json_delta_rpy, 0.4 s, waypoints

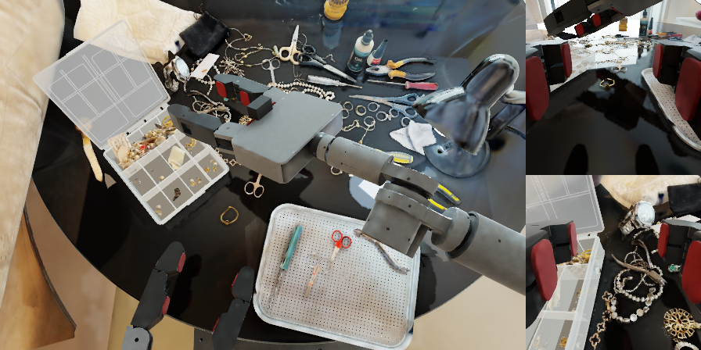R 626 194 76, 53 73 -43, 70 -67 -27, 106. L 293 163 103, 93 -34 -17, -35 -94 -5, 106. Camera 253 93 753, 30 -3 -95, -2 -100 3

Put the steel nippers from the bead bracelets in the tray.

{"right": {"position": {"x": 52.6, "y": -14.5, "z": -7.7}, "rotation": {"roll": -6.0, "pitch": -14.6, "yaw": 4.0}}, "left": {"position": {"x": 0.0, "y": 0.0, "z": -0.2}, "rotation": {"roll": 0.0, "pitch": 0.0, "yaw": -0.1}}}
